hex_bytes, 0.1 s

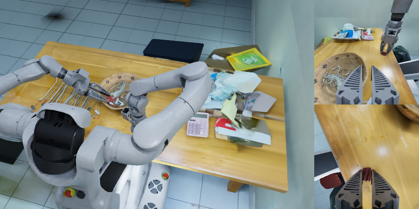R -94 1134 622, 0 100 0, 56 0 83, 33. L -280 1004 803, 78 61 -13, -16 1 -99, 31. Camera 1150, 0 80 60, 100 1 0

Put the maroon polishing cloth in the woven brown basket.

8128167E07F97FF7F7C52800800800800800800BB0
